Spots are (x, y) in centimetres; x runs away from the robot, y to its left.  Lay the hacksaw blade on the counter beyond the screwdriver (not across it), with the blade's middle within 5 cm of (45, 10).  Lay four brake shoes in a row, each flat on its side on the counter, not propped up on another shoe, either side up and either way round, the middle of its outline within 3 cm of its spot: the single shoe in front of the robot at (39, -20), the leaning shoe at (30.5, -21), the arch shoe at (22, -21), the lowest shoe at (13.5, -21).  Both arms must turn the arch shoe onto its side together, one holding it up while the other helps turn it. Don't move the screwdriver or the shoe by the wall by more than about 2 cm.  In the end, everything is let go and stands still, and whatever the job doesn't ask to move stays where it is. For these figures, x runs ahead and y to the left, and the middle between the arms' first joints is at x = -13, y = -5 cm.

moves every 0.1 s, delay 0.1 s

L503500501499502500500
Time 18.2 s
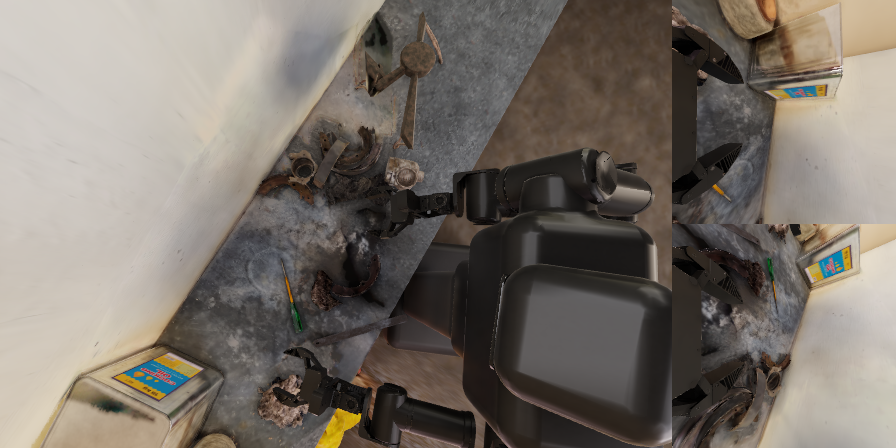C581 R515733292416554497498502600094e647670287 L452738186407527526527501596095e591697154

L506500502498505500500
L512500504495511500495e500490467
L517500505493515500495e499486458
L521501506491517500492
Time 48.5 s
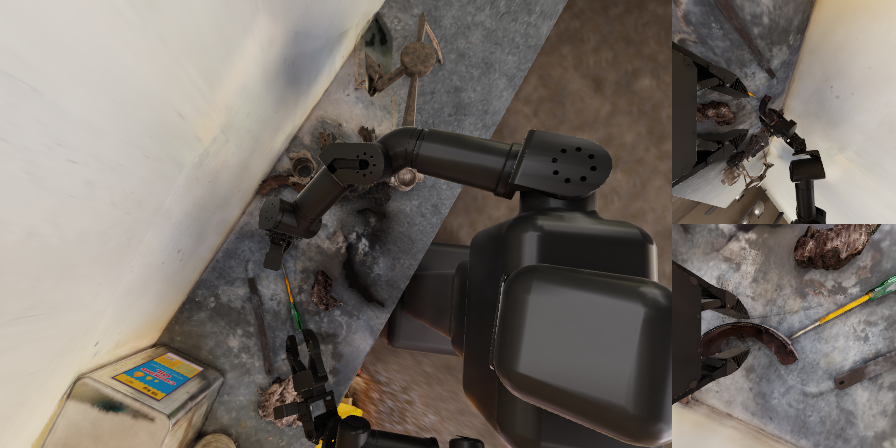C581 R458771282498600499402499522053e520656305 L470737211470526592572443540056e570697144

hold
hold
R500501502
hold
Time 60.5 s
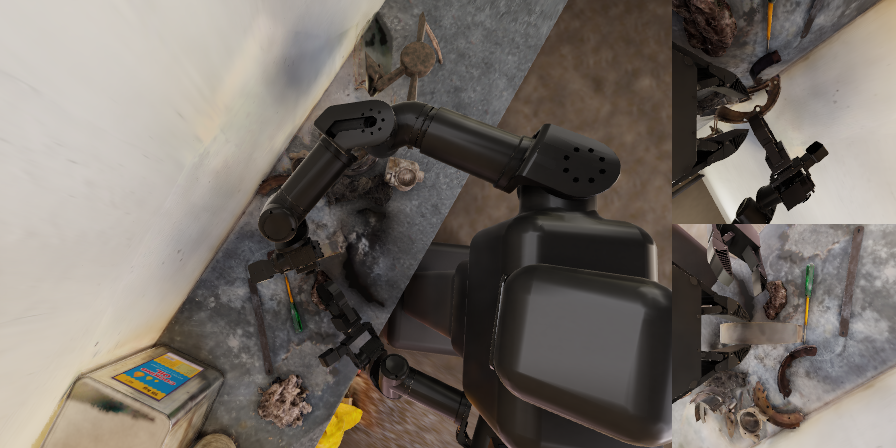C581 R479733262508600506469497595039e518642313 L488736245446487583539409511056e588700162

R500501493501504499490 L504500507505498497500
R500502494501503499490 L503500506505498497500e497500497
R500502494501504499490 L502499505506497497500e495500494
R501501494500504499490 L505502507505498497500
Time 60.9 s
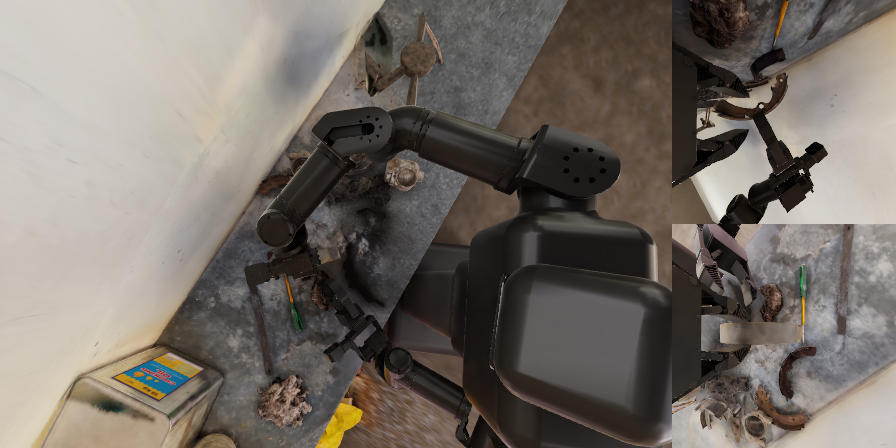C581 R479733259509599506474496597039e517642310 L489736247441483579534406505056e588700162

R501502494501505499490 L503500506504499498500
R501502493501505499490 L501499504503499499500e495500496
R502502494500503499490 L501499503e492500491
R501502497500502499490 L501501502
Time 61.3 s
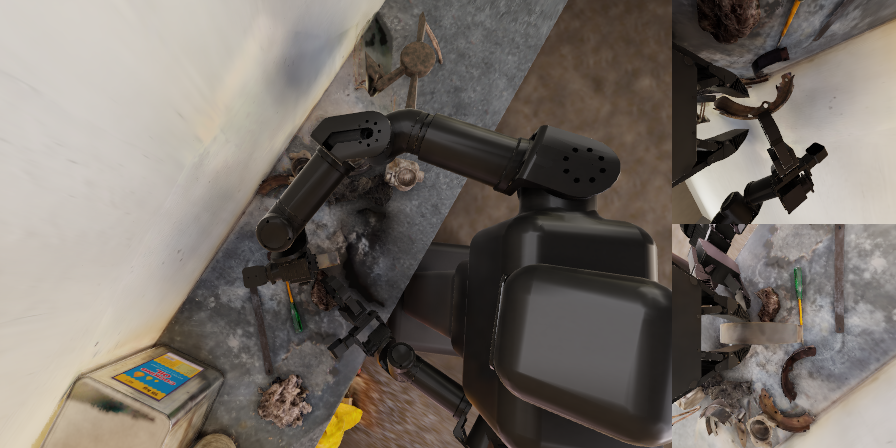C581 R478733256510599506480496598039e517642309 L490736248440481577532405502056e587700161

R501502498501502499490 L500500502
R501502498
R502502499 Le496500495
R502501500 Le496500495
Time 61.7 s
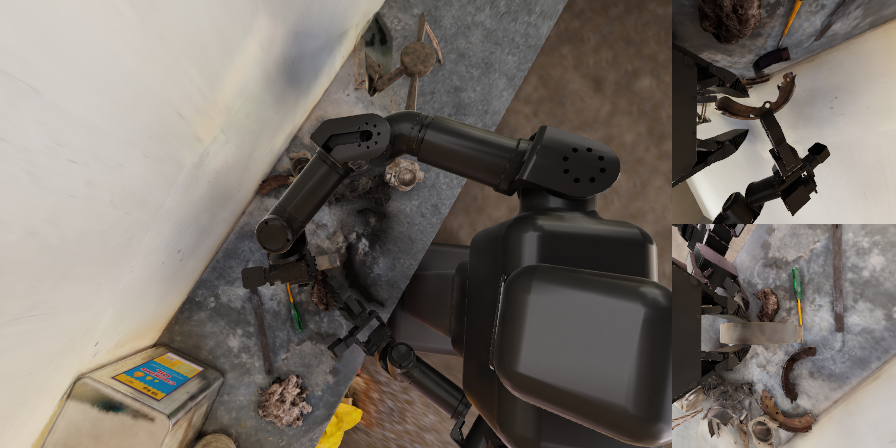C581 R478733256510599506482496598039e517642308 L490736249440481577532405502056e586700160

R502501500
R502502500
R502501500
hold
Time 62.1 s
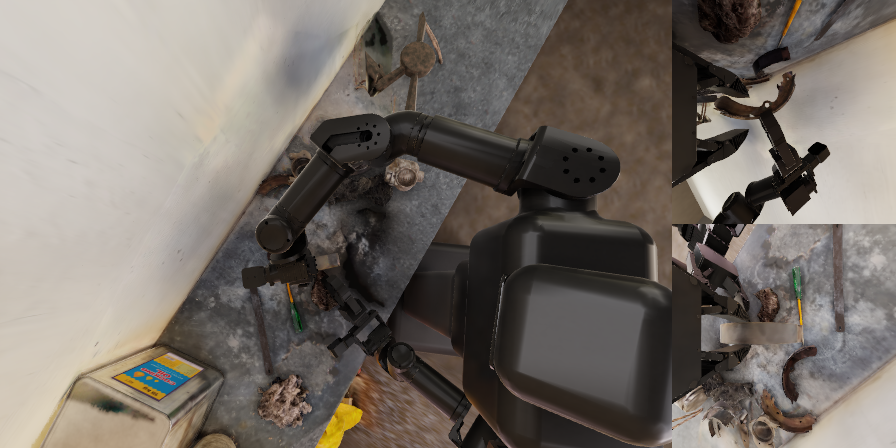C581 R478734256511599507482495598039e517643308 L490736249440481578532405502056e585700159

hold
hold
hold
L498499502501499499500
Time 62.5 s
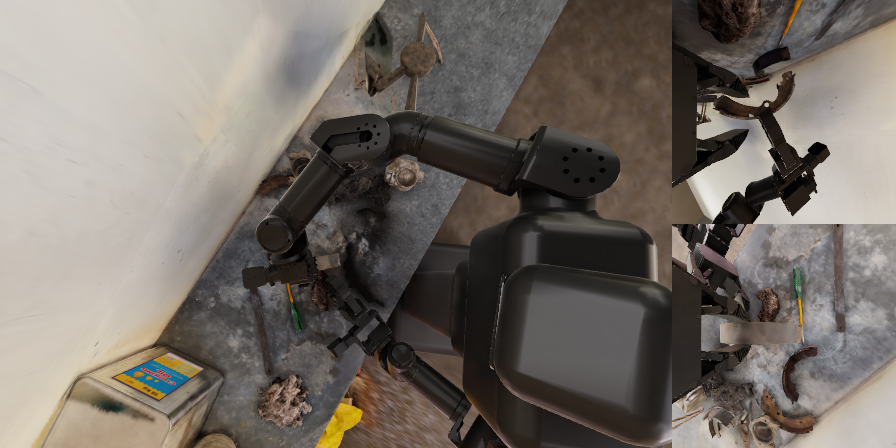C581 R479734256511599507482496598039e517643308 L490736249440481578532405502056e585700159

L496499504501499498500
L494497509501500498500
L492496512502500498500e487502499
L492496513e485502498
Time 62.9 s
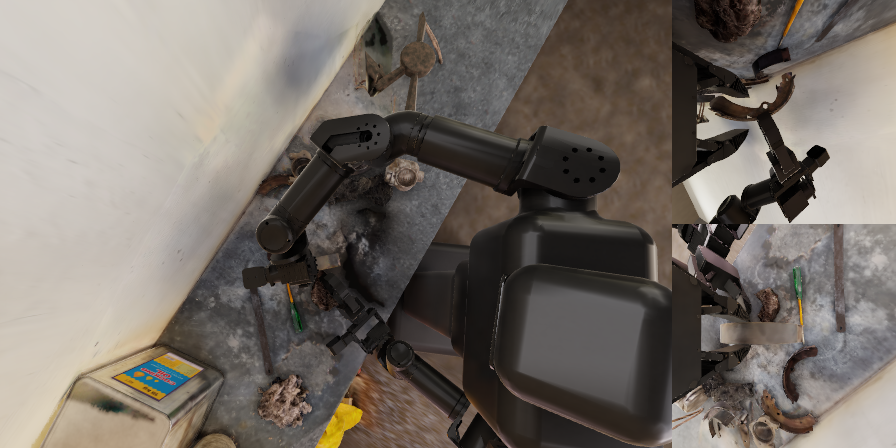C581 R479734256511599507482496598039e517643308 L487735251438481576529404500056e583700160

L494498512
L493497510
L492497509
L496497507
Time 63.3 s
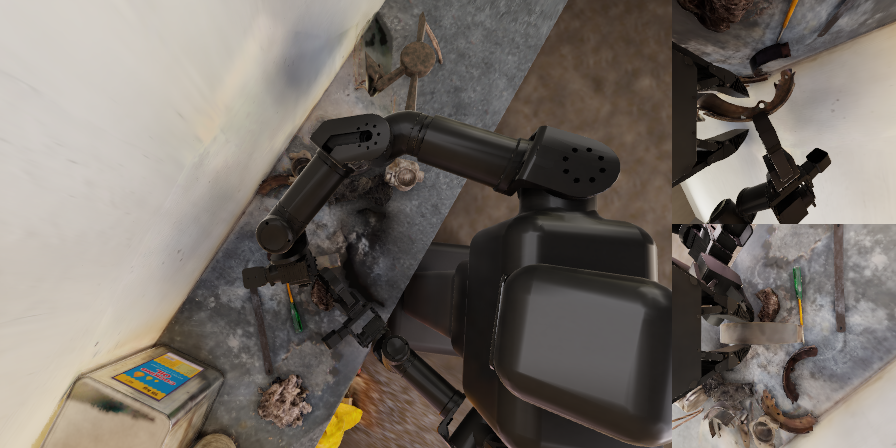C581 R479734256511599507482496598039e517643308 L484735255439482577529404500056e578701160

L497498507e489500496
L497498507e487500495
L498498507
L497499505
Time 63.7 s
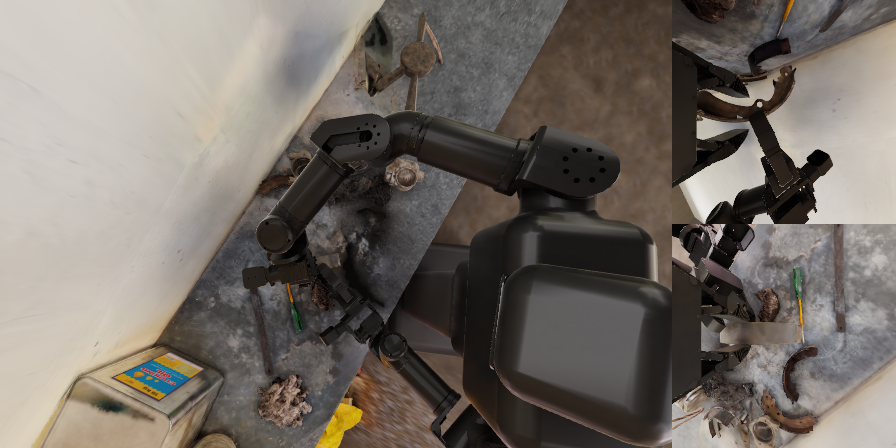C581 R479734256511599507482496598039e517643308 L483734258439481577529404500056e575701160

L496499505
L497498505
L498498505500500500460e491500496
L498499504500500499460e490499495
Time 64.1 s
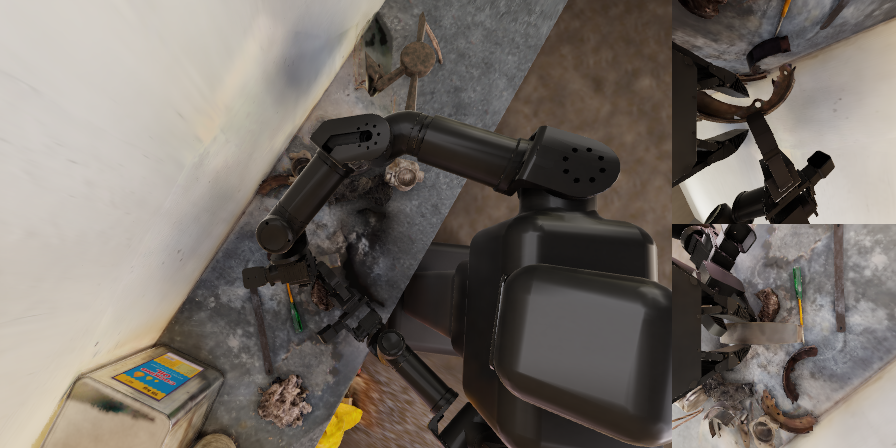C581 R479734256511599507482496598039e517643308 L482734259438482576529404500049e574701161

L500499504500501500460
L500495503501501501467
L500495502501501501468
L500495502501500501468
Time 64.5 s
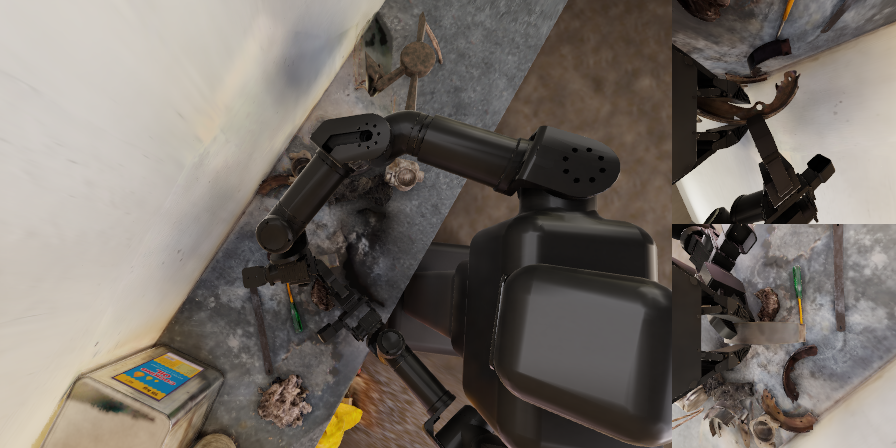C581 R478734256511599507482495598039e517643308 L482735259438483577528404501033e572701160

L500494502
L500495502
L500495502
L500496502
L500496502
L500496502
L500497502
L500497502
L500497501
L501498501
L501498501
L501498501
L501498501
L501498501
L501498501
L500499501
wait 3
R501502499497502501490 L501499501498502502490
R501502499495503502490 L501500501496503503490
R502502499492506504490 L502501500492506504490
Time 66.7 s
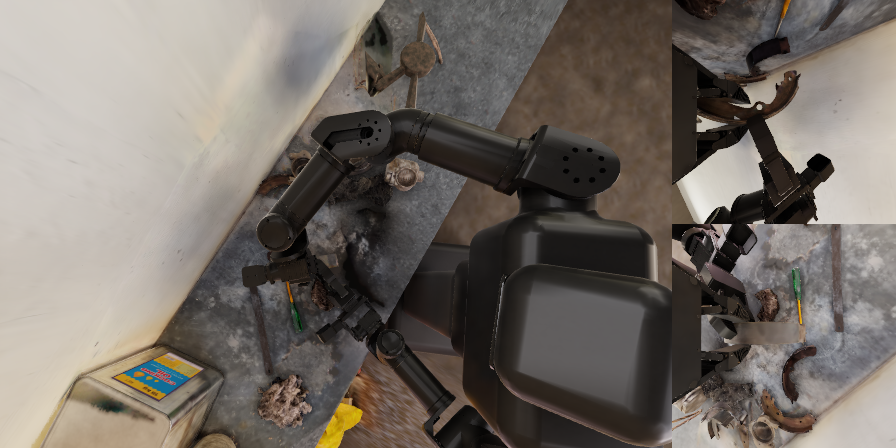C581 R478733256509600503484498599039e519643312 L481734259439483578530405503033e571701158

R503503498489508505490 L503502499488509505490
R503503498486510506490 L503502498486510507490
R503502498485510507490 L503502498486510508490
R504502498485510507490 L504502498486511508490
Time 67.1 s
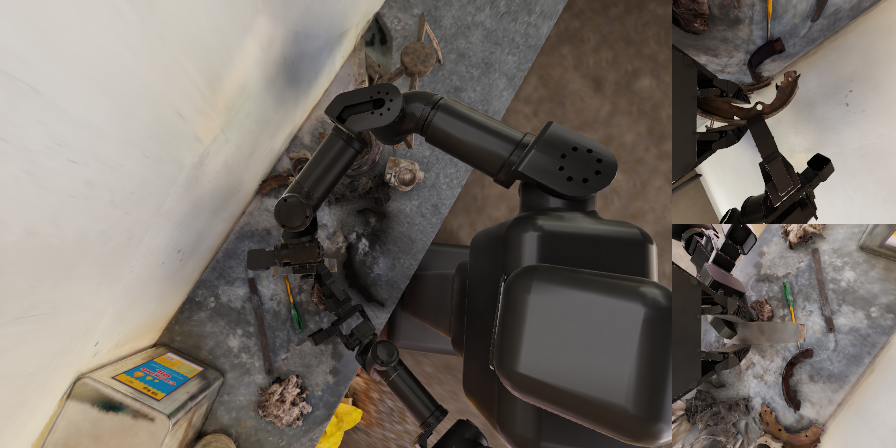C581 R479733256499599484496516599039e526645325 L482736258451494587540410516033e565699150

R503502498486510507490 L503501498486511507490
R503501498486510507490 L502501497485510507490
R503501498486509507490 L502501497485510507490
R503501498485510508490e532515523 L502501497486510507490
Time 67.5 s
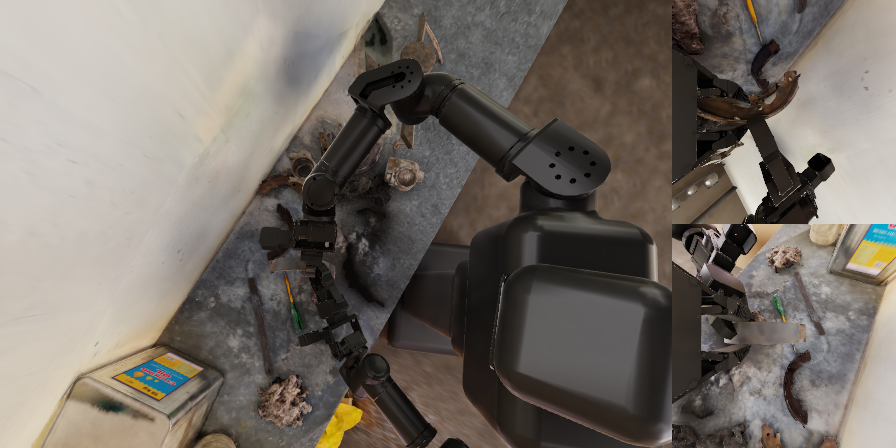C581 R479733255485593465507536593039e538649337 L482736256465509593553420528033e558695142

R503501497485510508490e533515520 L502501496486510507490
R503501497485510507490 L501501496486509507490
R501500497486510507490 L500499496486509507490
R502500497486510507490 L500500496486509507490
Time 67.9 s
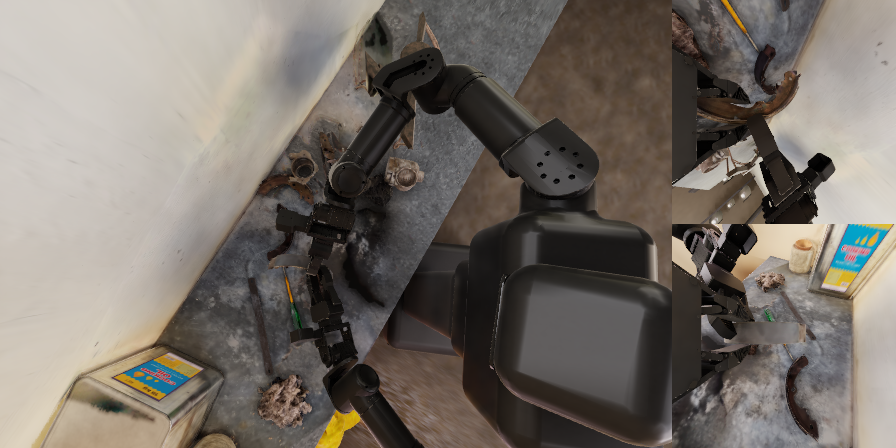C581 R480734255468581450514556582039e551654345 L483737255476525594566433535033e550690137

R502500497485510507490 L500499496486509507490
R502500498485509507490 L500499496486509507490
R501499498486509507490 L499498496487509507490
R501499498486510507490 L499498496487509507490
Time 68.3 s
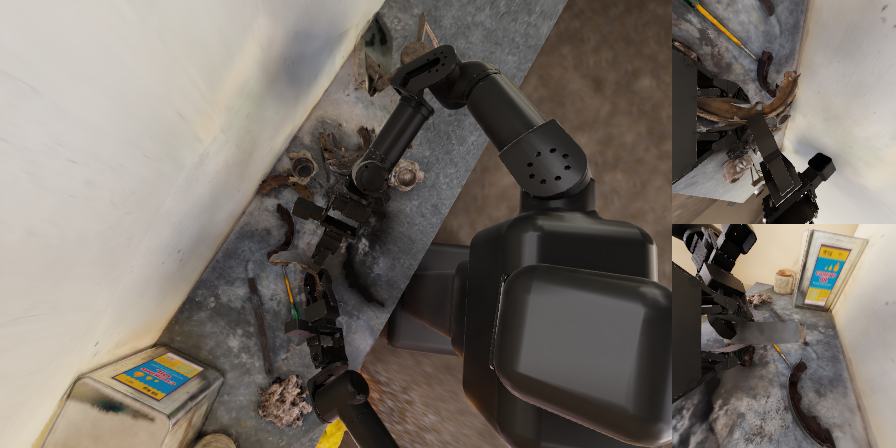C581 R480733254452565440517573566039e560657348 L483737253486542589578449536033e541684134

R502500498485510507490 L499499495486509507490
R502500498486510507490 L499499495486509506490
R501500498486510507490 L498499495486509506490
R501500498486509507490e517520493 L498499495486508507490
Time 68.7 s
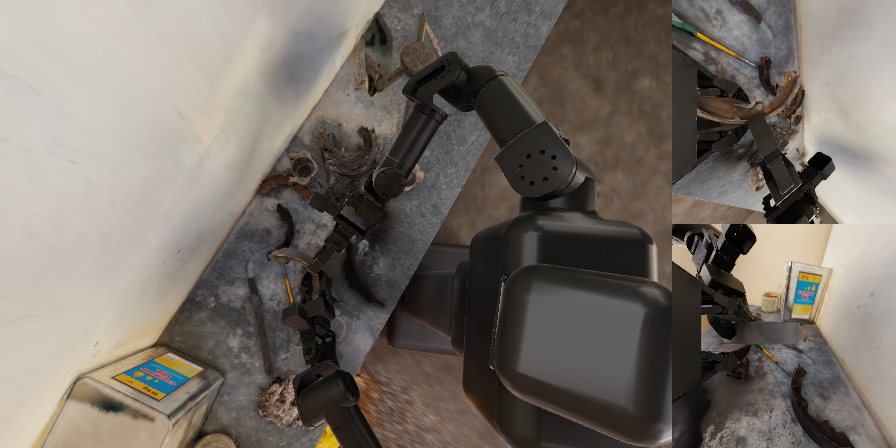C581 R480733253437545437516587546039e567662347 L482736251493559580588466533033e532679135

R501500498486509507490e517522491 L497499496486508507490
R500500499486510507490 L497498496486508507490
R499500498486510507490 L496498496486508507490
R499500498486510507490 L496498496486508507490
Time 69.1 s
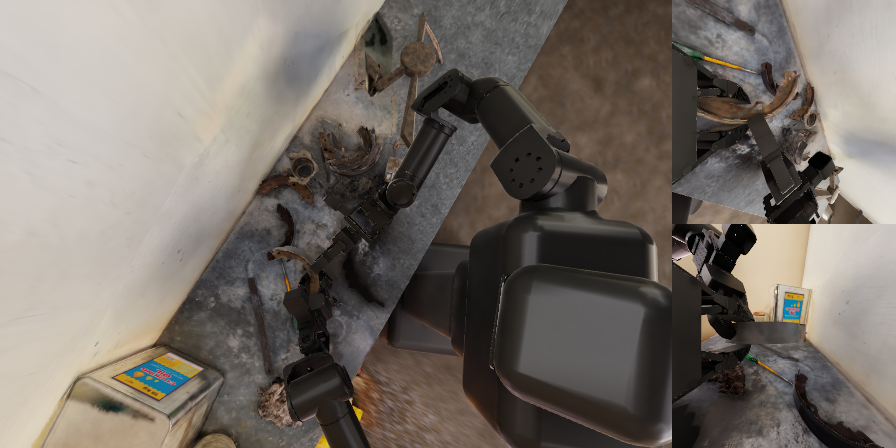C581 R480732252425524439511596524039e573671343 L482735250495574567595483526033e523674139

R499500499486510507490 L496498496486509507490
R500500499487510507490 L496498497487508507490
R499500499488509506490 L496498497487507506490
R499500499491506504490 L496499497491505504490
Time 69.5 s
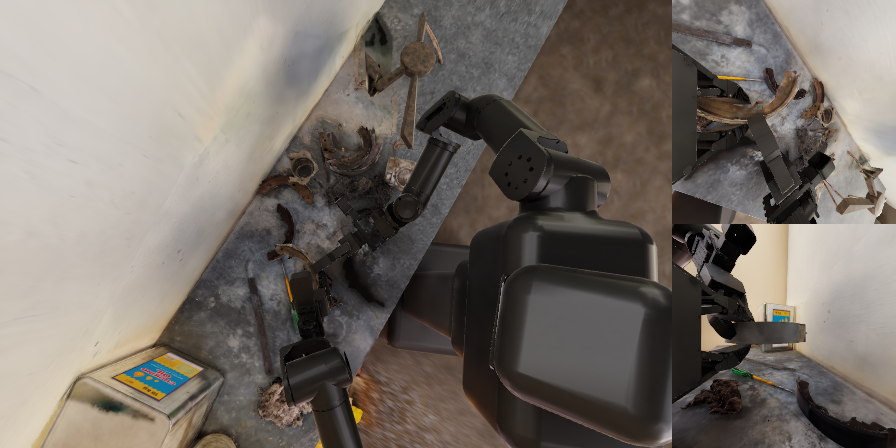C581 R481732252415504447502600504039e576678337 L482734249495586552599497514033e515668144

R499500500495504503490 L496499498495503503490
R500501500498502501490 L497501498
L497501499
L497501499
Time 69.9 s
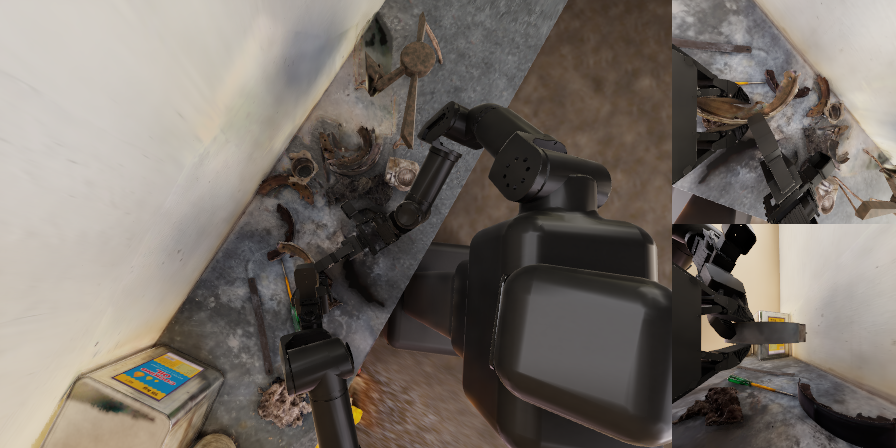C581 R480731252413499450499600499039e577682334 L481734248495588548599501510033e512666147

L497502499
L497502499
L497501499
L497501499
L497500499
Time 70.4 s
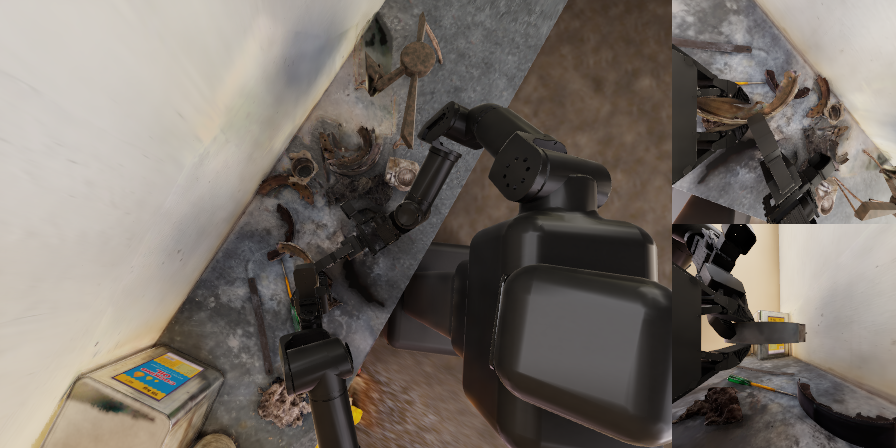C581 R480731252413499450500600499039e577682334 L481734248495588548599500511033e512666147

L498500499
L498500499
L498500499
L498500499
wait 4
R500500500500500500527
R500500500500500500527
R500500500500500500525
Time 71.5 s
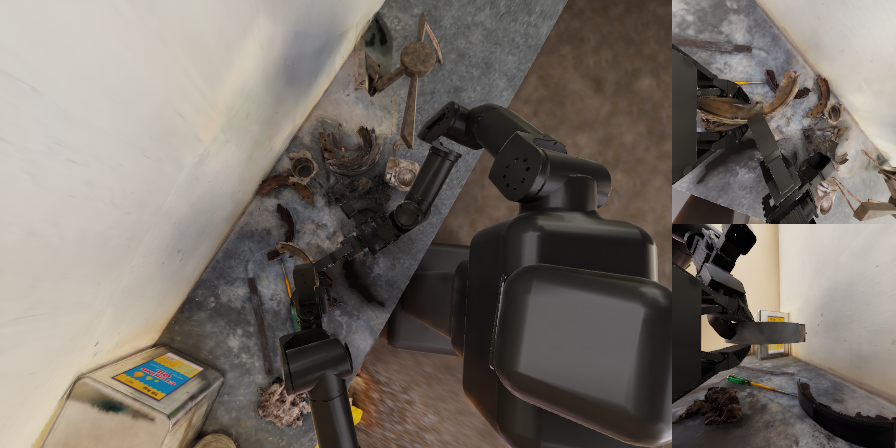C581 R480732252413499450500600499053e577682334 L481734248495587548599500511033e512666147

R500500500500500500513
hold
hold
hold
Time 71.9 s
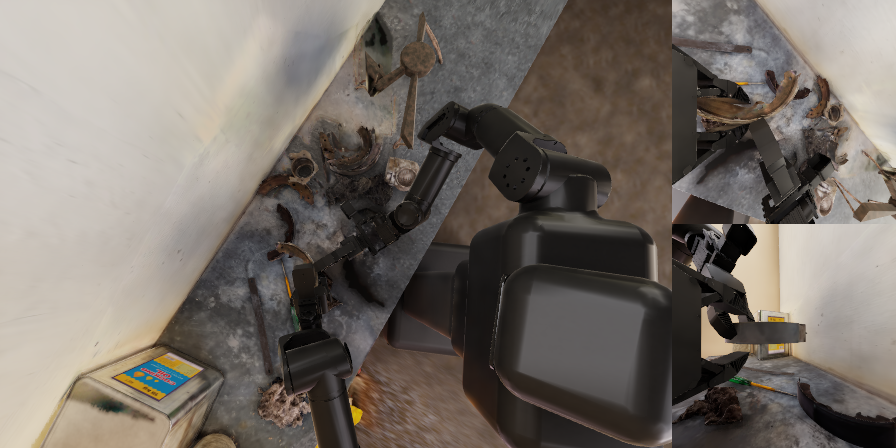C581 R480731252413499450500600499065e578681335 L481734248495587548599500511033e512666147

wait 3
R505499503
R509498506
R519497513
R527494518
R527497524504498498500 L503503502499501500490
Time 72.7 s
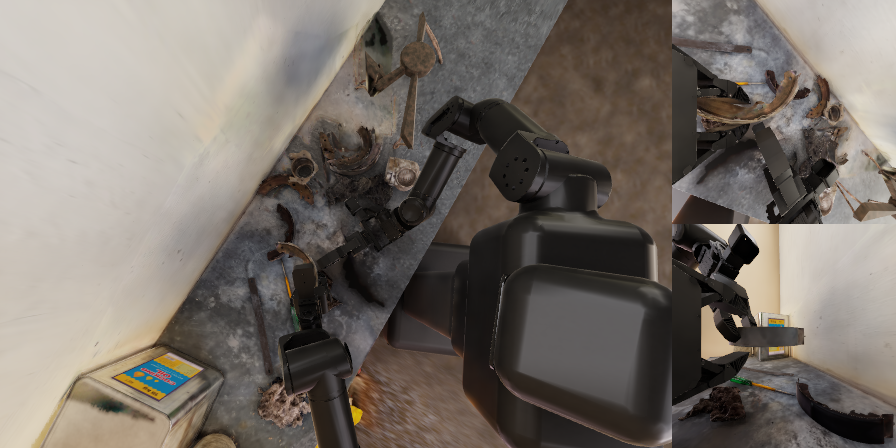C581 R486729256413499450499600499065e580677339 L481734248495587548599500511033e512666148

R522498527507496497500 L505506505499503500490
R514499531510494497500 L511513512500507500490
R510501532511493497500 L514518517500509500490
R507500535512493498500e508466520 L518523519500511499490
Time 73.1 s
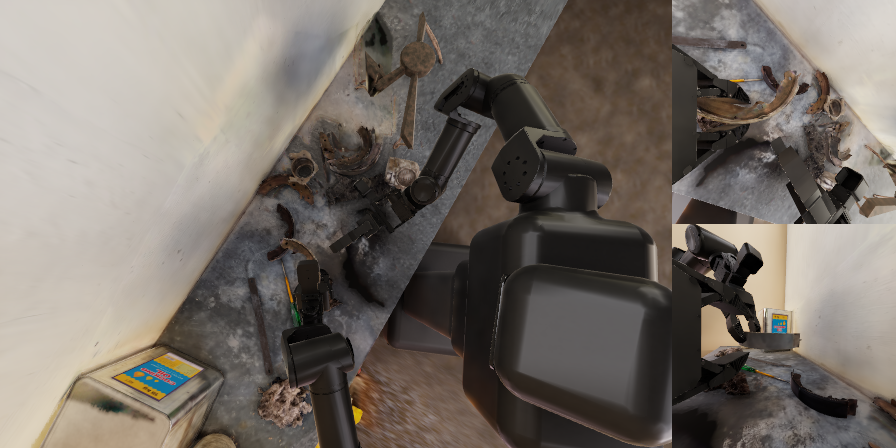C581 R493729268418509444503599512065e585665349 L484739252498588548600501503033e511666150

R507500535512493497500 L517523520500512500490
R507500536512494497500 L516524518499511500490
R507500535512493497500 L517523519499511500490
R506500534512493497500 L516521518500511500490
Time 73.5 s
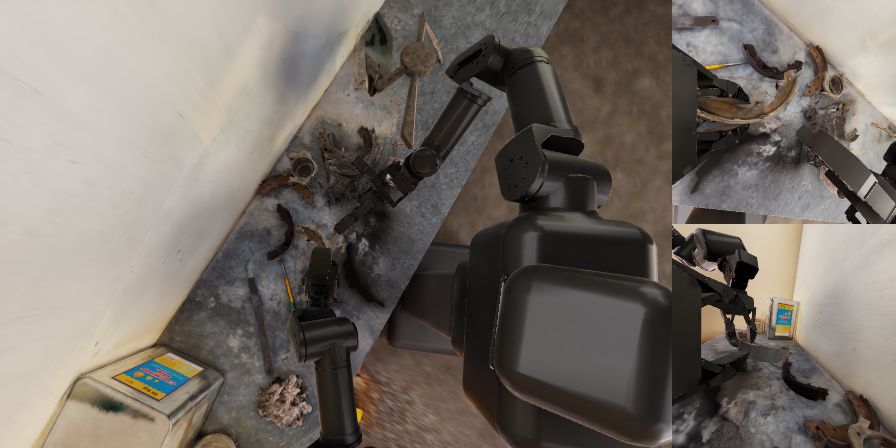C581 R497730282425523438506596529065e587651355 L491748260506588547599501486033e510667157

R505499536513494498500 L515520517500512499490
R506501536513494498500 L513519515499512500490
R506501537512493497500 L512518514499511500490
R505504536512493497500 L512516512500511500490
